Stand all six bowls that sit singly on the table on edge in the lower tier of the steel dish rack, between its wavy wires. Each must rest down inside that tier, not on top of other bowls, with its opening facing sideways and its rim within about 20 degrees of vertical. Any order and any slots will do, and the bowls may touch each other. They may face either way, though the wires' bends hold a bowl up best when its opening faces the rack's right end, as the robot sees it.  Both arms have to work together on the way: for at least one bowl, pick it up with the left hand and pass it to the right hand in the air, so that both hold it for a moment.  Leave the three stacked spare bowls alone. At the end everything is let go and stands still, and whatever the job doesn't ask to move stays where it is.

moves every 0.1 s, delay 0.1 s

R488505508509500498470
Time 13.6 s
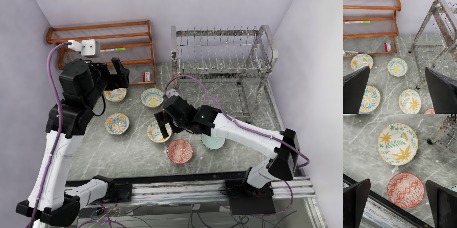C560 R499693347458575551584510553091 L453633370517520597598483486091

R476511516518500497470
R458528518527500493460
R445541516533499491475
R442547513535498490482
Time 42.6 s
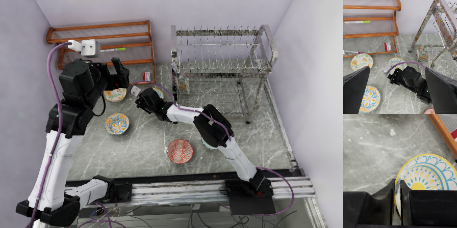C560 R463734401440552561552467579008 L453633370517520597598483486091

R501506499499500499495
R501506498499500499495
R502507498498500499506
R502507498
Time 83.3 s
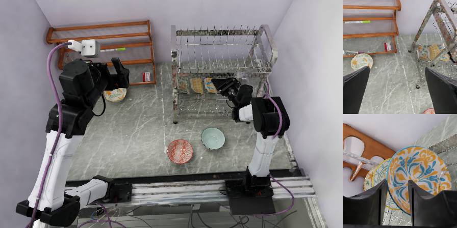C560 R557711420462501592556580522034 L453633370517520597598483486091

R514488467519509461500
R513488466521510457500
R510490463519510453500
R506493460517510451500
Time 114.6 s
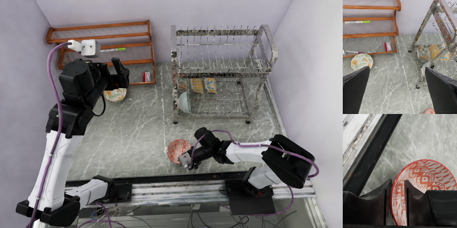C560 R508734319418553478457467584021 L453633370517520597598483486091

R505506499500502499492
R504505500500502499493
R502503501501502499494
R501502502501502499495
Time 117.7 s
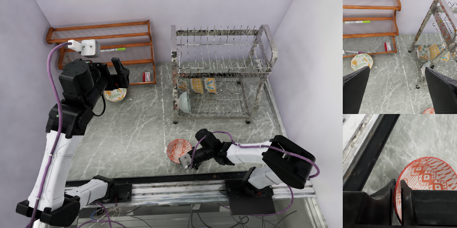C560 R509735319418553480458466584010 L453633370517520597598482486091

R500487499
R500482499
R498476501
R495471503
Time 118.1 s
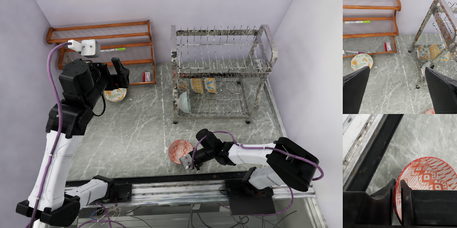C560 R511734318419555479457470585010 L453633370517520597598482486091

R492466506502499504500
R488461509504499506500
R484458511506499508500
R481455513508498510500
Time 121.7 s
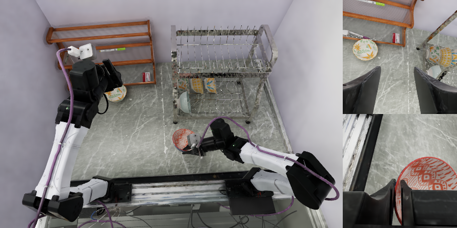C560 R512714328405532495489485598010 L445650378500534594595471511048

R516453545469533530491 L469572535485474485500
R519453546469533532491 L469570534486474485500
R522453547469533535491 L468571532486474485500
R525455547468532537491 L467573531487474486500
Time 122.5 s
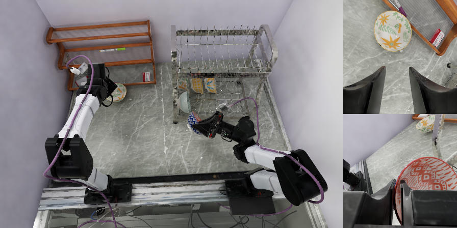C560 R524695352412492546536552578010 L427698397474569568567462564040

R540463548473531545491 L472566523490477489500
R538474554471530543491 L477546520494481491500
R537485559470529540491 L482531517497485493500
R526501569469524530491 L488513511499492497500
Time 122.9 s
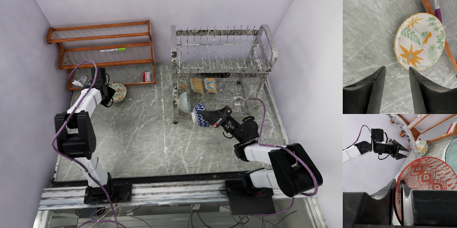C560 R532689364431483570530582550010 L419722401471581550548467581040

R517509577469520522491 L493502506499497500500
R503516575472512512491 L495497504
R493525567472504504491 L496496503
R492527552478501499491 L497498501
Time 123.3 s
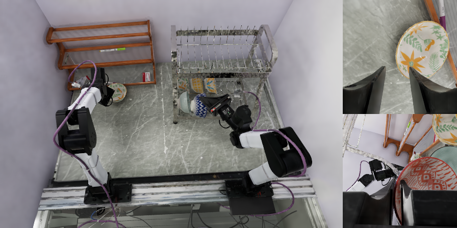C560 R533692383443494582521595521010 L418724403470582549544467583040

R493525541484500496491 L497500500
R497518527490501497491 L497500500
R499511520493501497491 L497500499
R501502515498502499491 L497502498
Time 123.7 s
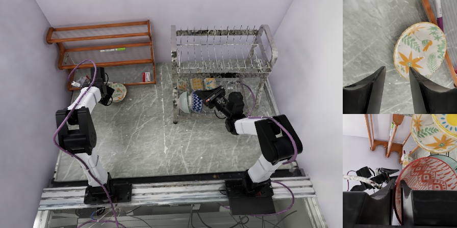C560 R530699394442509581525597507010 L417723404470582549544466583040

R503495514501503501491 L497502497
R503493512502504501491 L497502497
R504493511502504502491 L498501498
R504491511502504502491
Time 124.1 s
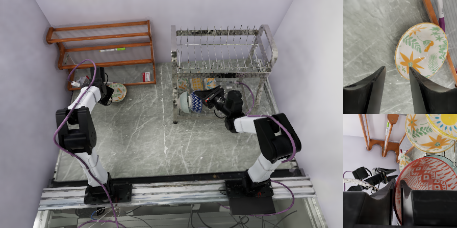C560 R530701395441512580526596505010 L417724403470582548544467584040

R504491511502504502491
R504491511502504502491
R504491511502504502491
R503492510502504502491
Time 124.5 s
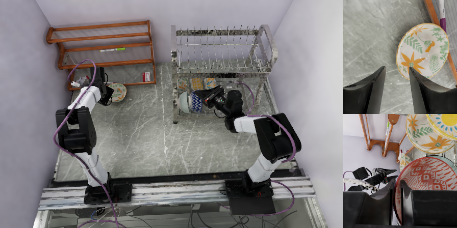C560 R530700395441511580526596506010 L417724403469582548544468584040

R504495508501503501491
R504498505501503501491
R503498503
R501498502
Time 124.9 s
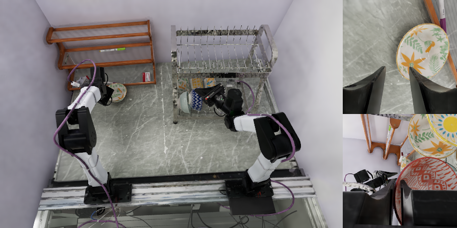C560 R530699397443510582526596506010 L417724403469582548544468584040

R500497500
R499497500
R499497499
R499498499
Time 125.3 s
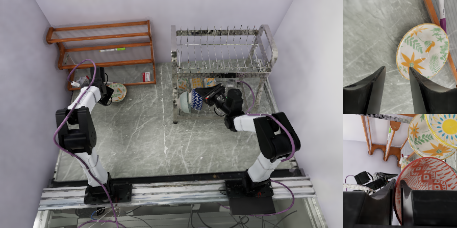C560 R531699398444510582525597506010 L417724403469582548544468584040

hold
hold
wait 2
R500496497501497505491
R500492495503495511491
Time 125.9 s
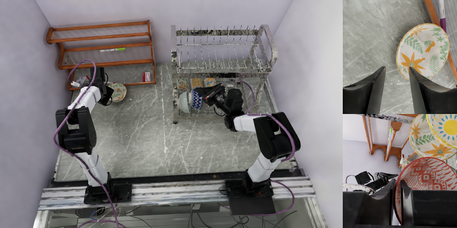C560 R531698398444509582525597507010 L417724403469582548544468584040

R502502497503495509491
R504515498502496505491
R505527498501498498491
R505531497500499494491
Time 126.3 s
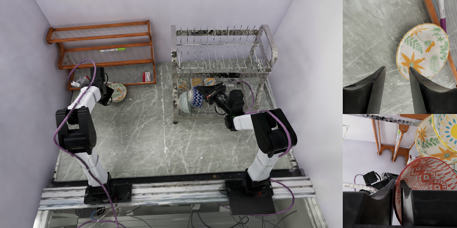C560 R531698400442501582518598511010 L417724403469582548544468584040

R507534496497500489491
R508538495494500485491
R510537495493501482491
R510539495492503480491
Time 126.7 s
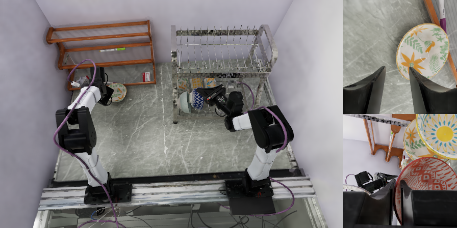C560 R533704400443505582524596511010 L417724403469582548544468584040

R507532495493502480491
R505525495494502481491
R502518494495501487491
R498509495496499493491
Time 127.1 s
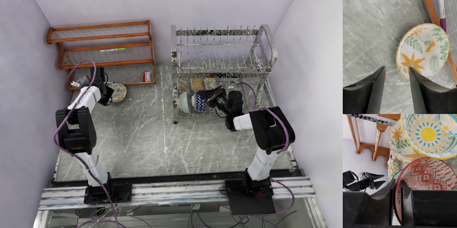C560 R534708400445513583536593509010 L417724403469582548544468584040

R498508495497499496491
R498508496496499496491
R498508495496499496491
R498508495496499496491
R498508495497499496491
R498508495496499496491
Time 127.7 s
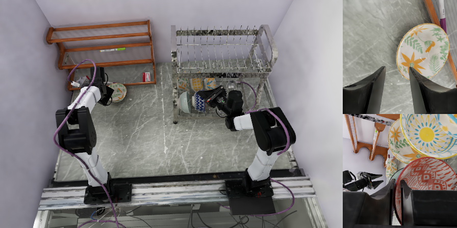C560 R535708400445514583538592509010 L417724403469582548544468584040

R499508496497499497491
R499507496497500498491
R499505497
R500503498
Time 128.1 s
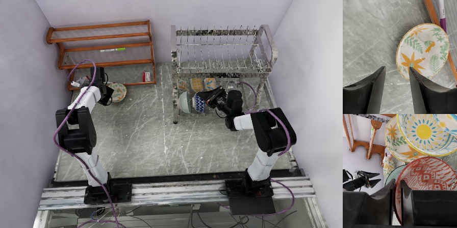C560 R534709400446517582540591508010 L417724403469582548544468584040

R500503498
R500503498
R500503498
R500503498
R500503498
R500503498
R500503498
R500502498
R500502498
R500503498
R500503498
R500502499
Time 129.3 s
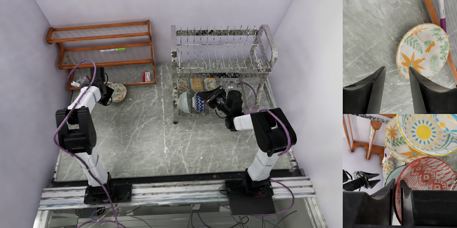C560 R534709400446517583540591508010 L417724403469582548544468584040

R499502499
R499502499
R500503499
R499501499499499500525
R499500500500500500525
R499499500500500500522
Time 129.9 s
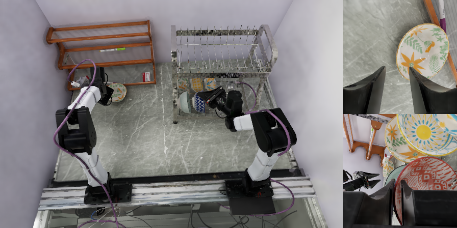C560 R534710399446517583540591508021 L417724403469582548544468584040

R499498501
R499497502
R500497502
R500497502
R500497502
R500497502
R500497502
R500497502
R500497502
R500497502
R500497502
R500497502
R500497502
R500497502
R500497501
R500498501
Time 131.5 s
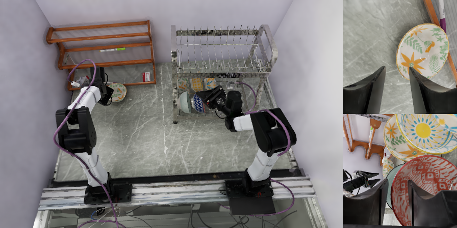C560 R534710399446517582540591507033 L417724403469582548544468584040

hold
hold
L499507509502501500500
L498514518504502500500
L496524522504502500500
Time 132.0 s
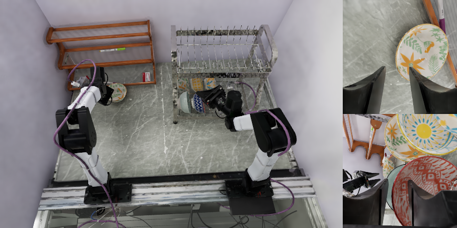C560 R534710399446517582540591508033 L417724404469582549544467583040

L495531521
L495529518
L496525515502500500500
L498516507500500500495
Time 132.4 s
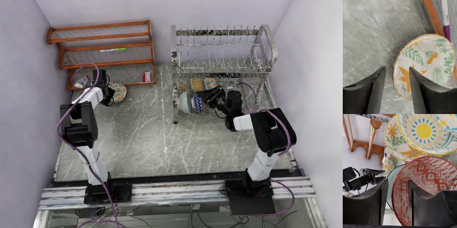C560 R534710399446517582540591508033 L415734409469581549545467583040

L499510501498500499495
L499504498498500499492
L499502499499500499492
L499503497499500499492
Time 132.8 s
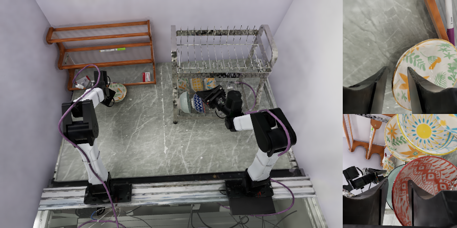C560 R534710399446517582540591508033 L415736410469581549545467583030

L499504497498500499492
L500504497498500499492
L499503497498500499492
L500503497498500499492
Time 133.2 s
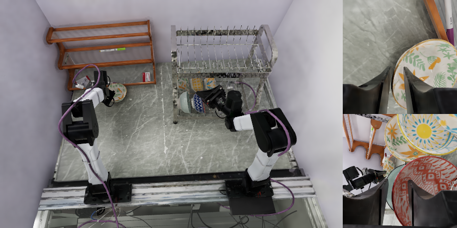C560 R534710399446517582540591508033 L415736410469581549545467583021

L500503497498500499492
L501503497499500500493
L501502498499500500495
L501501498499500500495
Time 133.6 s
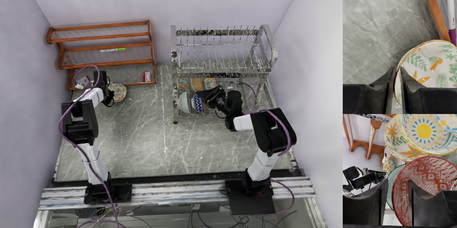C560 R534710399446517582540591508033 L415737410469582549545467583010

L501501499499500500495
L501502498499500500495
L500502497499500500495
L500504496499499501495
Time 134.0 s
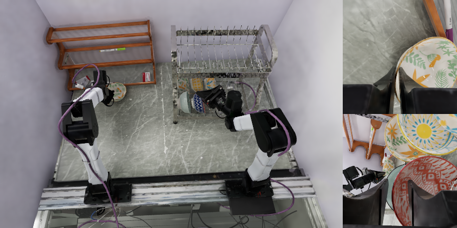C560 R534710399446517582540591508033 L415736411470581550545466583007

L500504496499499501506
L500504496
L499504496
L498504496
L498504496
L498504496
L498503496
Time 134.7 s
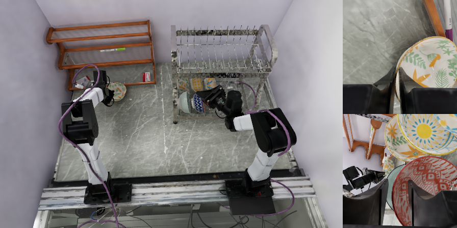C560 R534710399446517582540591508033 L415736411470581550544466583006

L498503495
L498503495
L499503495
L499499495497500500504
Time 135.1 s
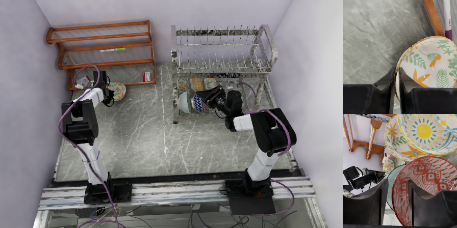C560 R534710399446517582540591508033 L415737411469581550544465583006

L499495495
L499489495
L500484495
L500477495
L501472496
L501466497
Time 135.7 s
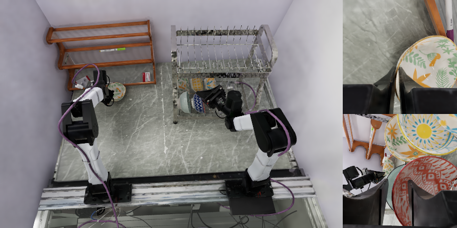C560 R534710399446517582540591508033 L415736410469582548543467584006

L501461499
L500458501
L500455505505501500500
L500456509507501500500
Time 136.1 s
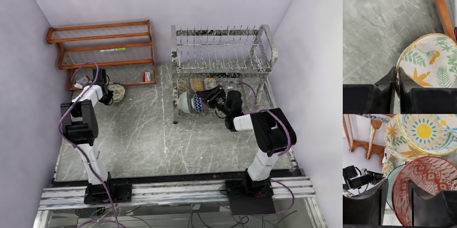C560 R534710399446517582540591508033 L415735406469585542543474586006

L501457513509502500500
L501458517511502500500
L501458519512502500500
L501458519512502500500
